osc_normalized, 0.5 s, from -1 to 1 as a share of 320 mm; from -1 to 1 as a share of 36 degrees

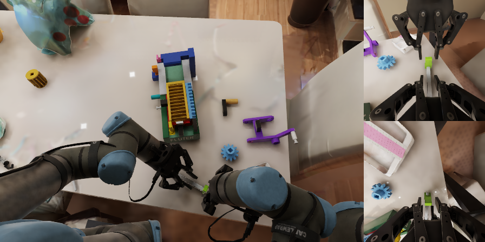R 216 9 57, 11 29 -95, -94 33 0, 42. L 240 70 28, -26 -66 -71, -93 36 0, 34. Camera 84 12 758, 45 15 -88, 16 -98 -8

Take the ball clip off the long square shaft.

[0.001, 0.004, -0.015, 0.000, 0.000, 0.000, 0.04, -0.002, -0.011, -0.012, 0.000, 0.000, 0.000, 0.23]
